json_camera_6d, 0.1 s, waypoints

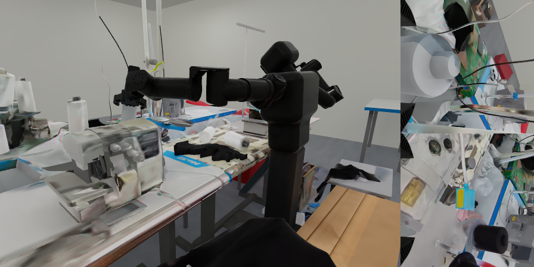R 581 -346 1699, -79 55 27, 14 -27 95, 94. L -345 -134 1101, -33 19 93, 94 11 31, 94. Camera 421, 0 -96 -26
{"right": {"position": [0.581, -0.346, 1.699], "rotation": [-0.594, -0.793, -0.134, 0.139, -0.265, 0.954], "gripper": 0.094}, "left": {"position": [-0.345, -0.134, 1.101], "rotation": [0.047, -0.975, 0.216, 0.944, 0.114, 0.309], "gripper": 0.094}}

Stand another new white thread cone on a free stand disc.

{"right": {"position": [0.581, -0.346, 1.699], "rotation": [-0.594, -0.793, -0.134, 0.139, -0.265, 0.954], "gripper": 0.094}, "left": {"position": [-0.338, -0.137, 1.083], "rotation": [0.046, -0.974, 0.220, 0.945, 0.114, 0.306], "gripper": 0.094}}
